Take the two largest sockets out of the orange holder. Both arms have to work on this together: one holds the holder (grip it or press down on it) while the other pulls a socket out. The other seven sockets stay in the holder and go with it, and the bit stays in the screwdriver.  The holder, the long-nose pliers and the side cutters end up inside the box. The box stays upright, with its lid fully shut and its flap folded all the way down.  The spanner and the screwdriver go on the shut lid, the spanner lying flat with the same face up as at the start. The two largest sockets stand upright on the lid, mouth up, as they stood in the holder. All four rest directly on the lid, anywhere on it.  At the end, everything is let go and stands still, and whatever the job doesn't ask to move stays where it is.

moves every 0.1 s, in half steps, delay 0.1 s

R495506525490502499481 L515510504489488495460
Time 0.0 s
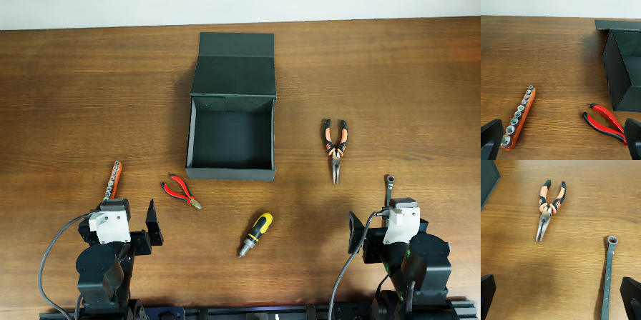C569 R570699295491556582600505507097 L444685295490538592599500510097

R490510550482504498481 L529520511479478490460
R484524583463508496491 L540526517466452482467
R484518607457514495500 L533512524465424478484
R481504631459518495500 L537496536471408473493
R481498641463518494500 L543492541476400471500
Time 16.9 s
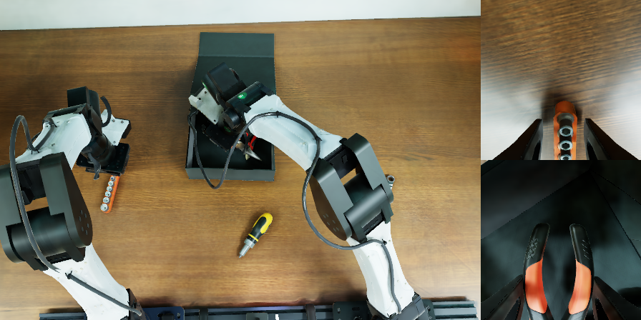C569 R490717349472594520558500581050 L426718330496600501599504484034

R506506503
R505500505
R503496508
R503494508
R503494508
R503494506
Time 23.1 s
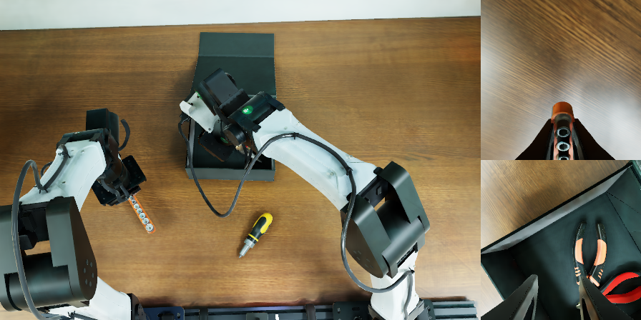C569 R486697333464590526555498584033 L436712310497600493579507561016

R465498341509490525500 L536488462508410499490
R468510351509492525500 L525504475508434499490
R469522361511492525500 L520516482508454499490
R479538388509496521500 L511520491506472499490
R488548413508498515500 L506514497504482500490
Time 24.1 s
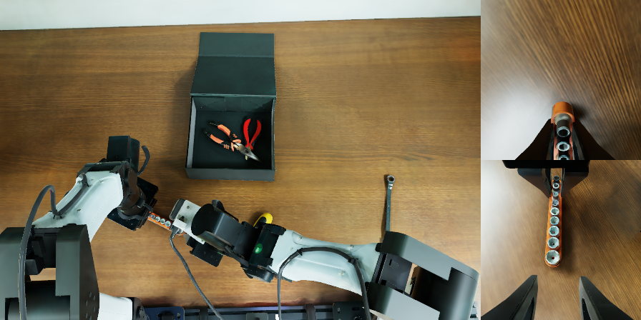C569 R476710291439574529543500590033 L442718301498600496543504590015

R498500496
R496500497
R496500497
R498500496
hold
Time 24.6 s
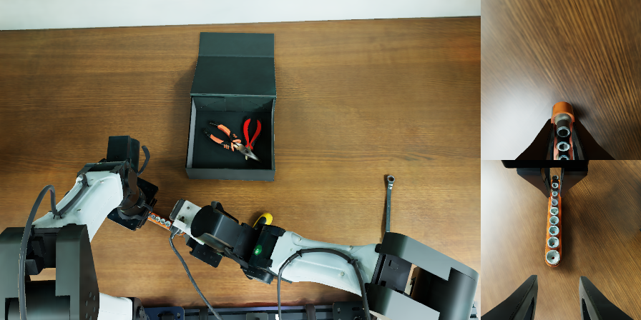C569 R475710290439574530544500590033 L442718301498600496543504590015

hold
hold
hold
R480514504
R463530510
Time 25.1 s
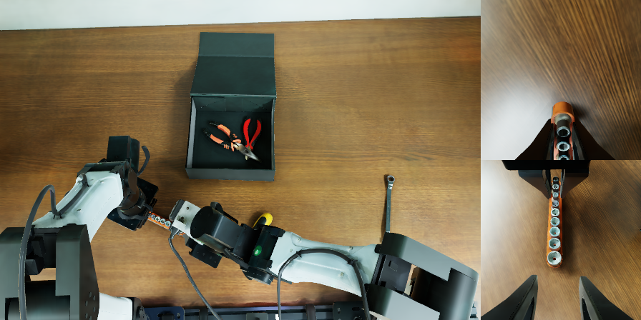C569 R475710290439573530544500590033 L442718301498600496542504590015

R455538511
R452522516
R457506515503498508500
R467502514503498508500
R477506509
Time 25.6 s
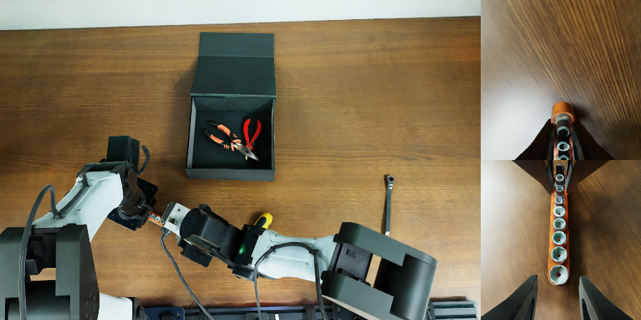C569 R470718291440574529544500590033 L442718301498600496542504591015

R481508506
R485502506
R487496506
R487492506
R487492506
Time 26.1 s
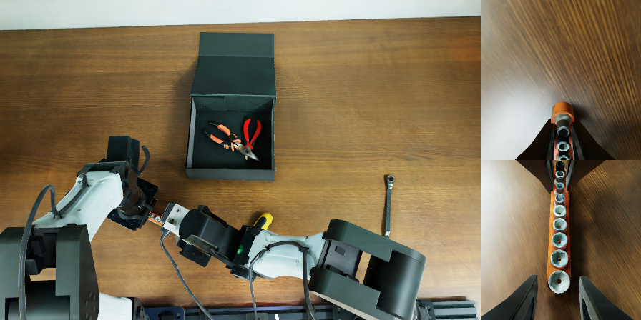C569 R469721292439574529544500590033 L442718301498600496542504591015

R487492506
R487490506
R489490505
R494494503
hold
hold
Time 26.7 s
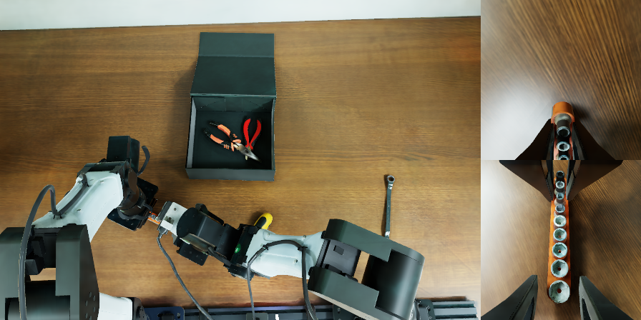C569 R468720292438573530544500590033 L442718301498600496542504591015

hold
R500502500500500500468
R500502500500500500468
R500502500500500500486
R500502500500500500486
R500502500500500500486
hold
R500492500
R500482500
R500472500
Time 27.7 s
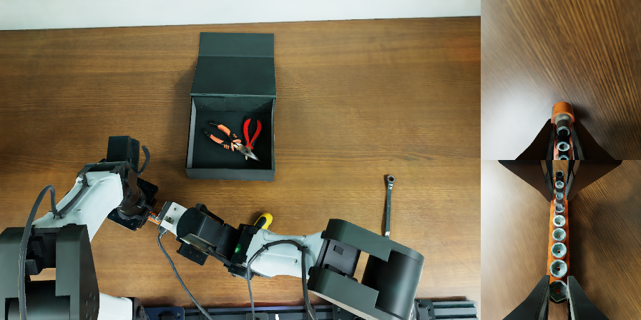C569 R468720293439573530544500590015 L442718301498600496542504590015

R500462500
R513452494
R527440489
R550452478
R573468467501500506490 L490500503499498506490
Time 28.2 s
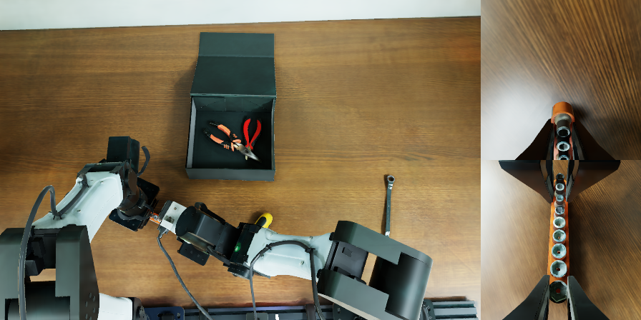C569 R470717292440574530544499590015 L443718300502600496543503590015

R573504467 L490500503499498508490
R561520471 L490500503501498506490
R536522482 L490500503
R525518487 L496500502
R513514492
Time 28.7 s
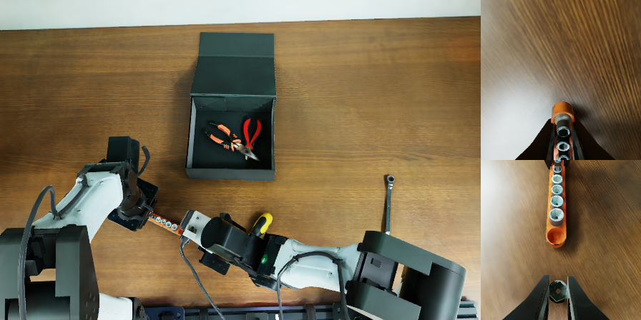C569 R479718288439573530544500590015 L442718300499600496542504590015

R517524492
R519526490
R523524489497500494490
R519516490
R519514490
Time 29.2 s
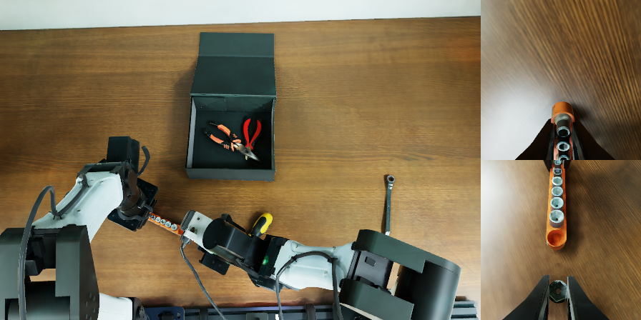C569 R478719288437572530544500590015 L442718300498600496542505591015

R519514490
R519514490
R513508492
R505502495
R504500498
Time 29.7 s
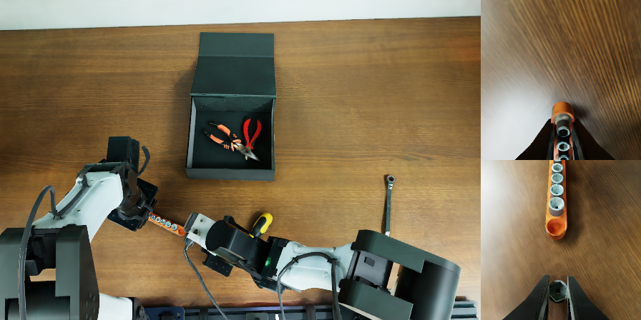C569 R480721287439573530543500590015 L442718300498600496542505591015

R504500498
R504500498
R504500498
R504500498
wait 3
R500498500500500500518
R500500500500500500518
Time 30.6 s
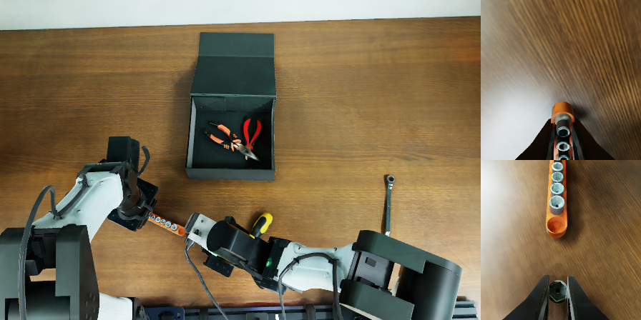C569 R481721287439573530543500590016 L442718300498600496542505591015

R500498500500500500514
R494492503
R492492503
R492492503
R483468508
R471446513
R429442531503500508500
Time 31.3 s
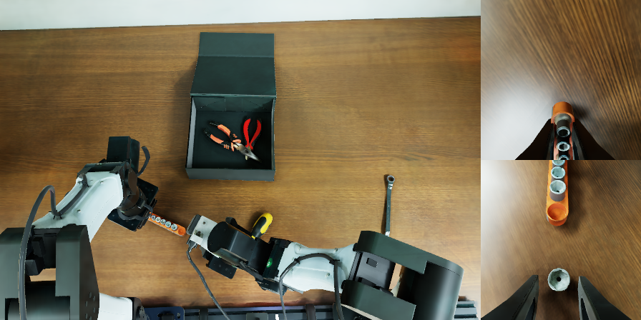C569 R483722286442576528543499590031 L442718300498600496542505591015

R395452547505500511500
R400482542503498508500
R429518533
R458532519
R470530516
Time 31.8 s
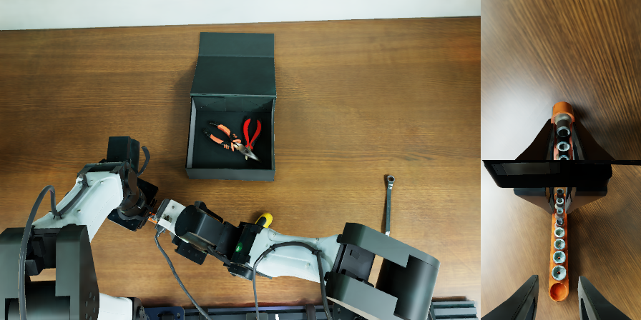C569 R467715293438572530543500590031 L442718300498600496542505591015

R481530510
R485530510
R487520510
R491516507
R491512507
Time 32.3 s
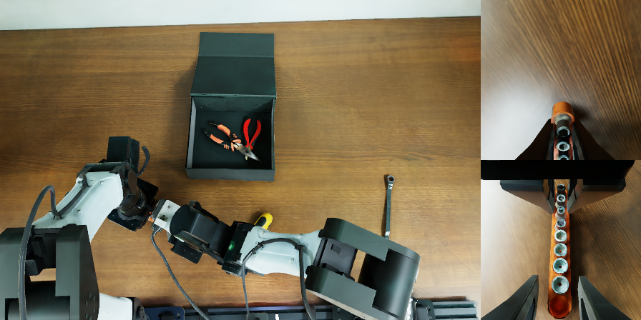C569 R465719293439573529543500590031 L442718300498600496542505591015

R491510507
R491512507
R491512507
R493508507
R495500507
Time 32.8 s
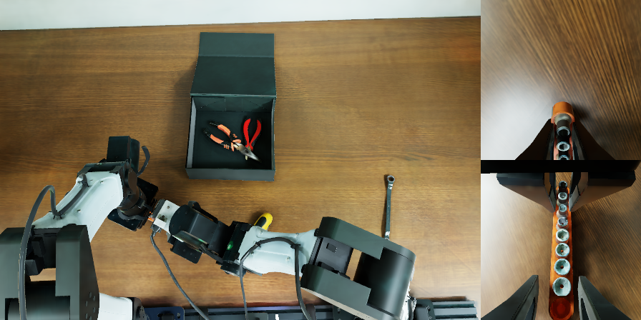C569 R464720293439574529543500590031 L442718301498600496542504591015

R495498505
R496498502
hold
hold
hold
R502502502500502500469
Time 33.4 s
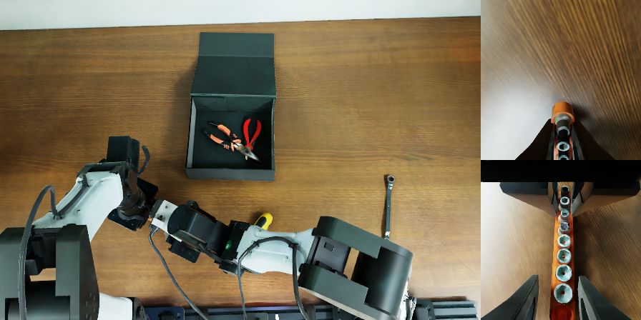C569 R463720293438573529542500591031 L442718301498600496542504591015

R502502502500502500469
R500502498498500500489
R500502498498500500489
R500502498500500500489
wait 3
R502492500
R502480500500502500490
R502470502
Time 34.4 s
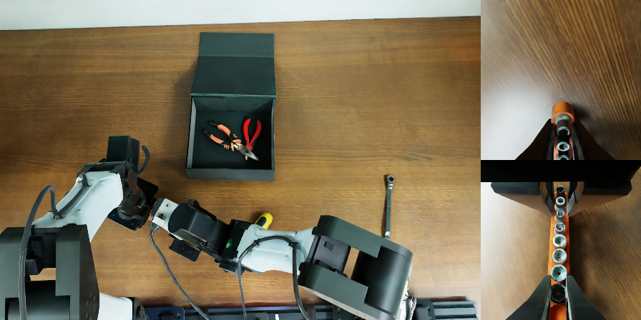C569 R464720294438573530543499590012 L442718301498600496542504590015

R502460502500504500490
R518434496500508502490
R533408490500510504490
R573392483503514508490 L492500501
R608390475505516507490 L482500504501500512490
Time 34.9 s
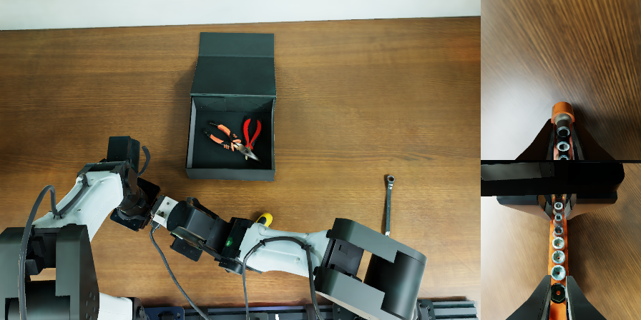C569 R467714293441575529545500589012 L444718300503600495542503591015

R639426483502520504490 L490472503501502508490
R655454500504522502490 L497442504
R665474513504524500490 L522404530504498503490
R669480518504524498490 L543378555511494505490
R659480515504520500490 L565372573513490507490
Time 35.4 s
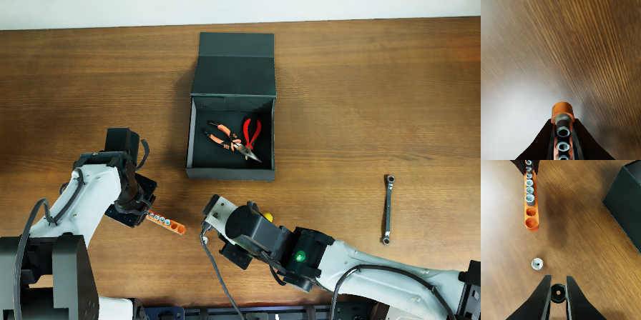C569 R495700290443574536554501584012 L444709302498600492542508591015

R649482513504514500490 L571374572513486507490
R624488505504508500490 L584400581509484507490
R600494498504504498490 L593428584505482505490
R572502493 L601468589503482506490
R553506492502498498490 L605490590503480506490
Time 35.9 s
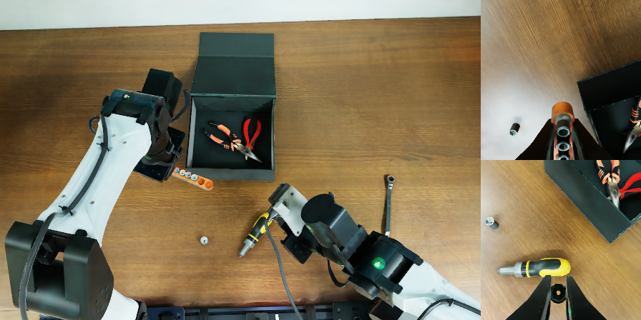C569 R522695293448573544565501576012 L461686319494600499537503593015

R531510490 L601514585501482506490
R519514490 L596528577501482506490
R513516490 L560562547501486506490
R513516490 L528590519500492504490
R513516492 L506600499498496504490
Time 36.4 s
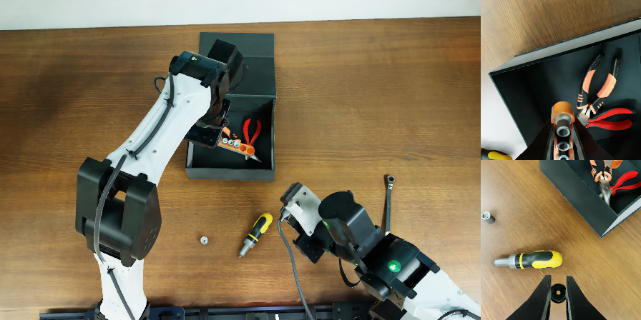C569 R525694293447572544564501577012 L480692336492600501529501596015

R515516492 L494608481491498505490
R511512495 L493594477489500505490
R506506497 L495574476489502505490
R504502500 L495554478491502505490
L496544480492502503490
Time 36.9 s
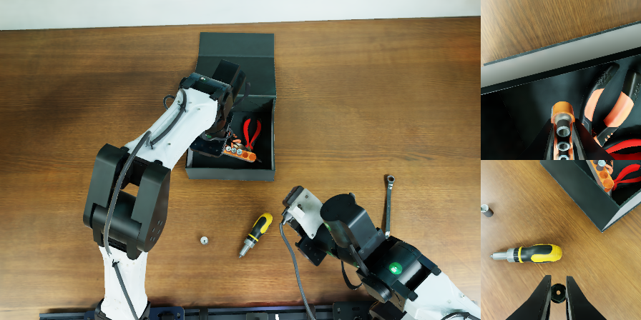C569 R527696292448573543564500577012 L481707337491600502527501596015

L496544480492502503490
L496544480492502503490
L496538480491502505490
L496530480491502505490
L496528480491502505490
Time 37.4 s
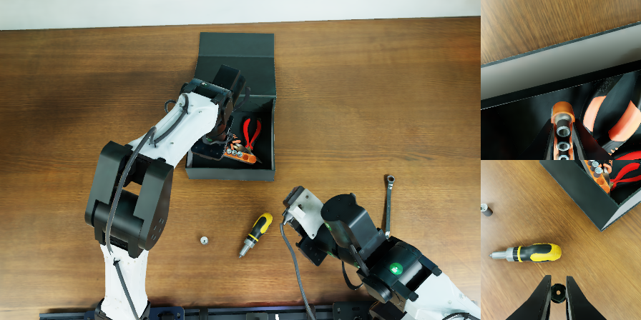C569 R527696292448573544564500577012 L481710337492600502527500596015

L494528481493502505490
L496526480493502505490
L494528481493502505490
L494524483493502505490
L494522483493502505490
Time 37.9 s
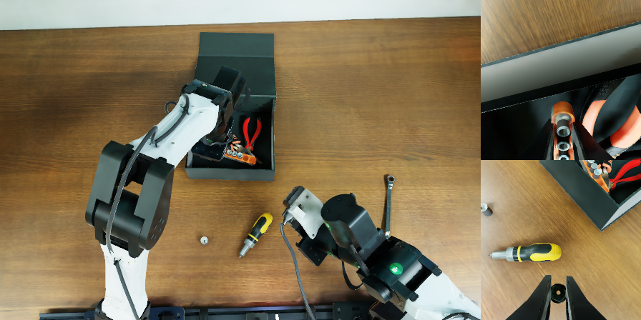C569 R527696292448573544564500577012 L481711336492600502527500596015

L494518485493502505490
L494518487493502505490
L494516487495502505490
L495516489494502503490
L497516488494502503490
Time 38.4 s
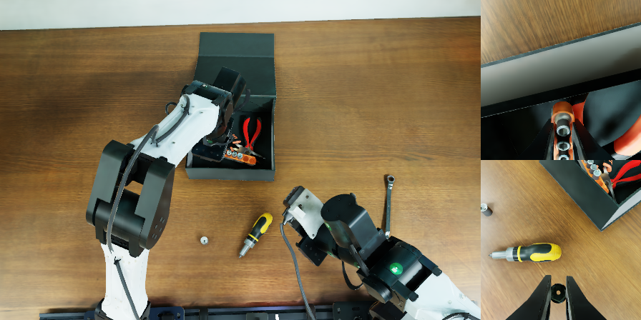C569 R527696292448573544564500577012 L481712336492600501526501596015

L497514488495502505490
L497514488495504505490
L497514490496502502490
L497514490496502502514
L495514489495502505514
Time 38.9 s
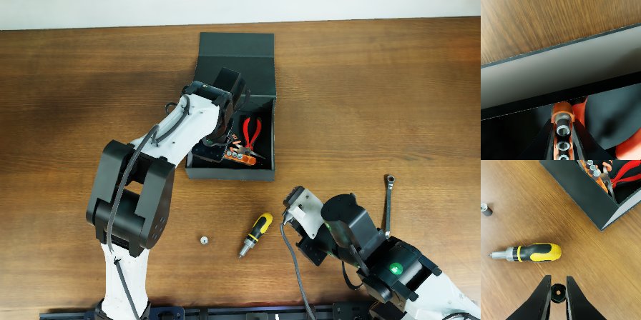C569 R527696292448573544564500577012 L481712336491600501526502596016

L497508492496504502511
hold
hold
hold
L502470500
L502438500
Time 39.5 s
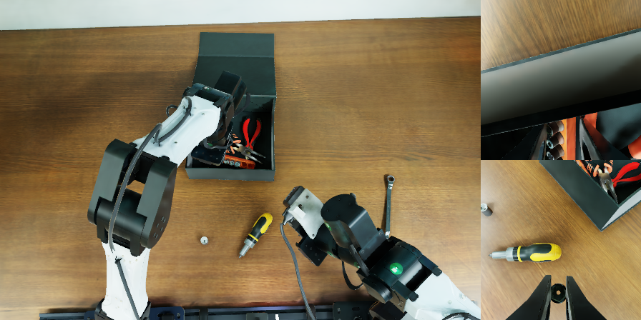C569 R527696292448573544564500577012 L480714334489599499527504596028

L505386507
L513336529511502493500
L493340563532514478522
L468366586546526464522
L431404599553542453510
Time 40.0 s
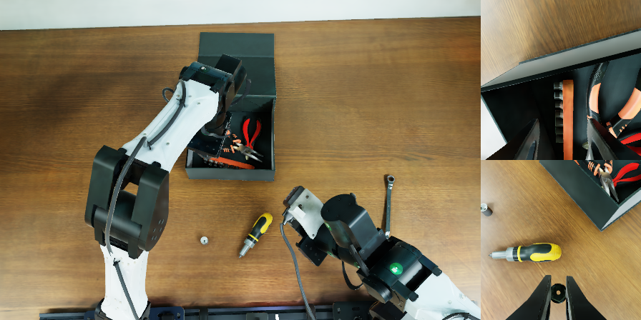C569 R527696292448573544564500577012 L478699335488599497530507595044

L405434600554554449500
L404460590552566449500
L417466584554574449500
L448468585558580447500
L468478588562582444500
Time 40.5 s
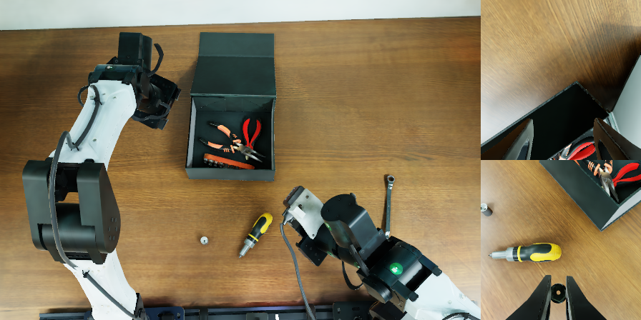C569 R527696292448573544564500577012 L454696357519593530547464580049

L501512593562582442500
L521516606567580440500
L541504606572576441500
L548494601574570443500
L556472578565556452500
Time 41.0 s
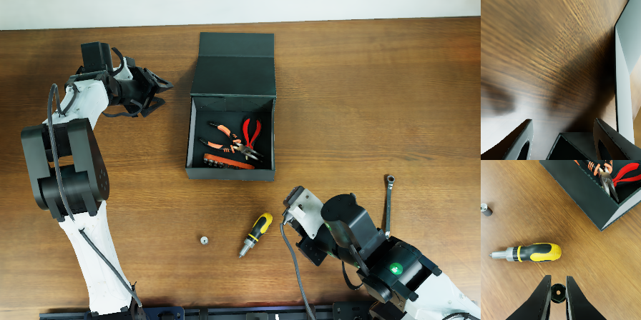C569 R527696292448573544564500577012 L451714377562569538555428542049

L555462556552544462500
L564466527531528474500
L574470513522518483500
L589472502513512490500
L592474493503508490500
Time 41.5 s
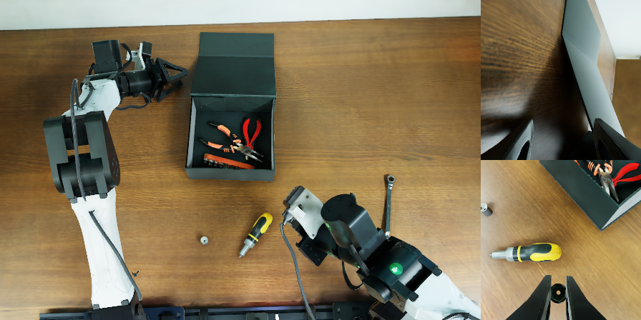C569 R527696292448573544564500577012 L461715388579547540547412511049

L573476491497504492500
L558476493495502495500
L534474496
L518474498
L508474499
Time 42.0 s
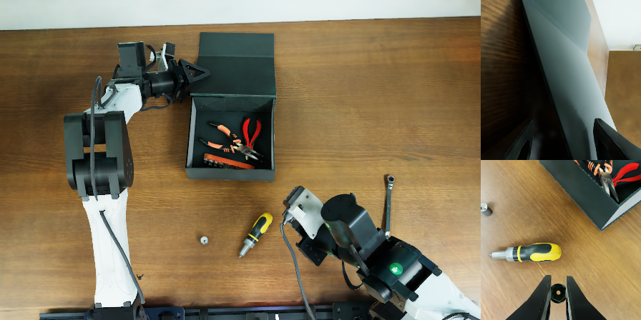C569 R527696292448573544564500577012 L473715387583543536543410510049

L506474499
L506474499
L506474499
L506474501
L504476503
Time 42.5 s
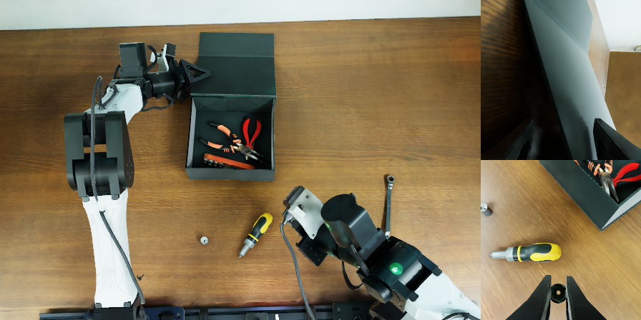C569 R527696292448573544564500577012 L473715386582544536543411512049

L502476504
L500478504
L500478504
L498478504
L498478504
L498480502
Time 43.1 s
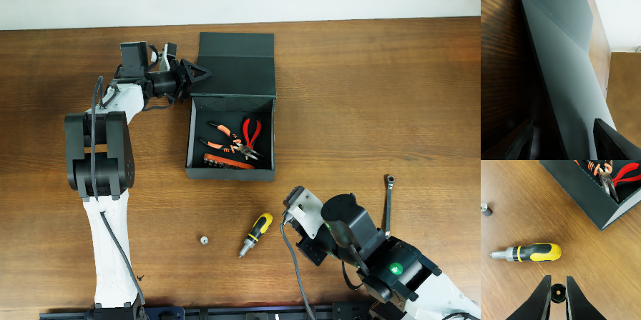C569 R527696292448573544564500577012 L474715387581545537544411512049

L500484502
L500490502
L500494500
hold
hold
L499484506512504501500
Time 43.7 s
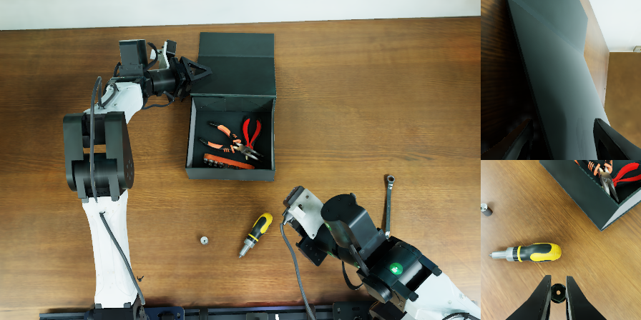C569 R527696292448573544564500577012 L474713387582544537544411511049

L499472512522508501500
L498456518532512502500
L499442522539514503500
L499422522545514505500
L498412520549514506500
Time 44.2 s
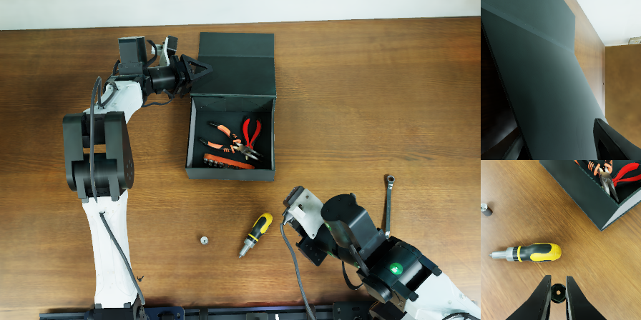C569 R527696292448573544564500577012 L475710388583541537544410499049

L497394510557516507500
L498380500565520508500
L498378480572522510500
L495392460574524511500
L491418441572524512500
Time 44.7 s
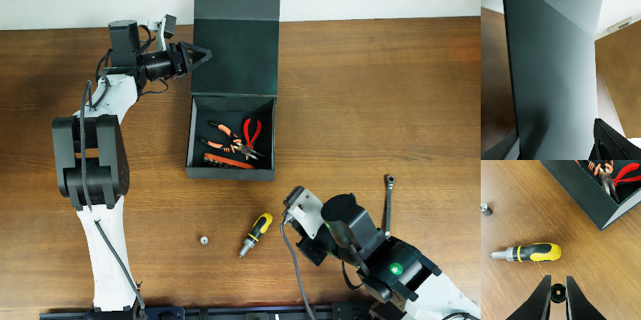C569 R527696292448573544564500577012 L476691388585532541547419464049

L490434431572524514500
L487450421570522514505
L488460417570522512505
L485480411566518512506
L483498407562516511500
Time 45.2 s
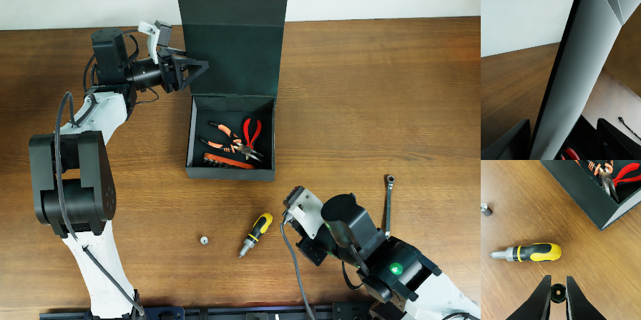C569 R527696292448573544564500577012 L476676373589519541545450426055

L477520408550510512507
L471534413540504511506
L466548421525498511510
L463558430515492510507
L463566442505490507500
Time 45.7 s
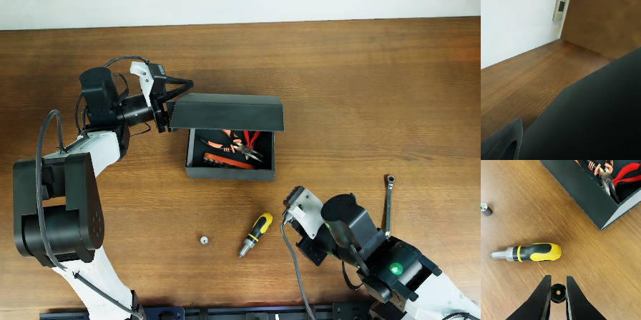C569 R527696292448573544564500577012 L473679353590513541543475413068

L464568450497488506500
L469570463490488503507
L474576469486488502507
L471580479484488502507
L467580492486488502500
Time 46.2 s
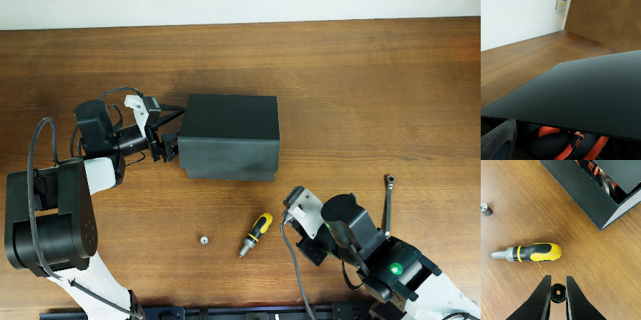C569 R527696292448573544564500577012 L469688343588515545547476415077

L454576499490490503500
L445568498490492503500
L444554501494496503500
L448536506
L465520510508500503500
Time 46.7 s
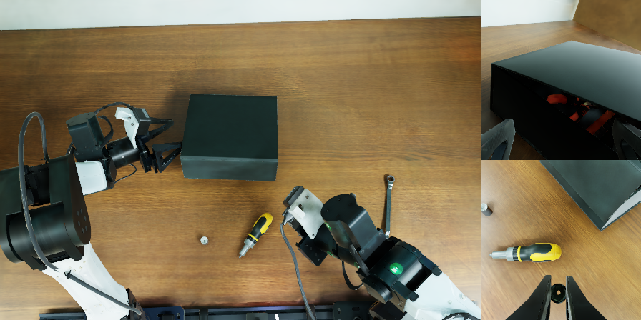C569 R527696292448573544564500577012 L461697341586520547551469420079

L479516509508502501500
L489520505
L489522507
L489524505
L489524505
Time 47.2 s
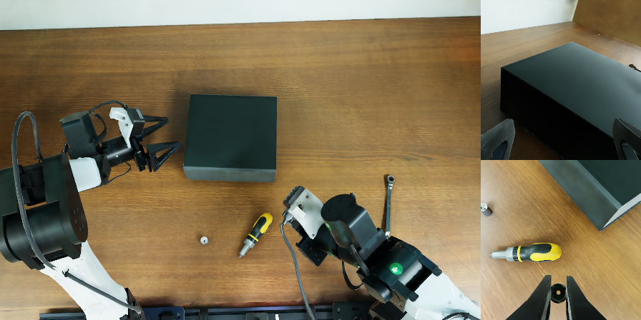C569 R527696292448573544564500577012 L459697341586518547551474418079

L490520503
L494510503
L496504502
hold
hold
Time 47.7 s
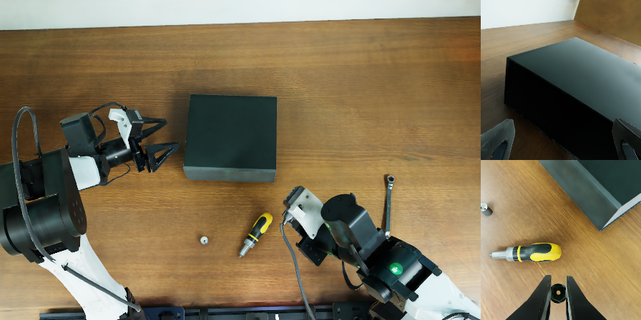C569 R527696292448573544564500577012 L457700342586519547551473418079

hold
hold
R480498518 L497494472493496511460
R462496539 L493488444488492522460
R432490571 L491474410493486545478
R408478593 L494470386495482563500
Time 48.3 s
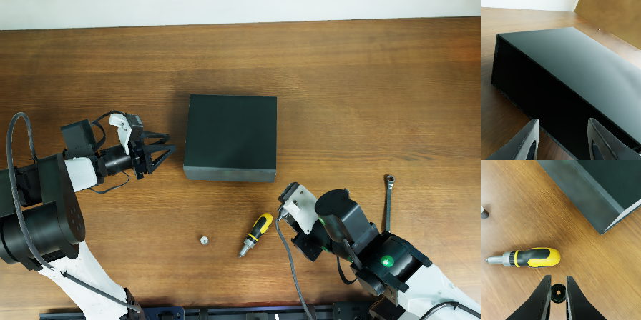C569 R524698295449575542564500577012 L457700335585526546553462424039

R394466609505500505490 L507494370489480574500
R392468612505500505490 L514520367481478577500
R392472608504500503490 L529548368473476576500
R392472606504498503490 L539562368467474574500
R402474592507498505490 L534568379464466569500
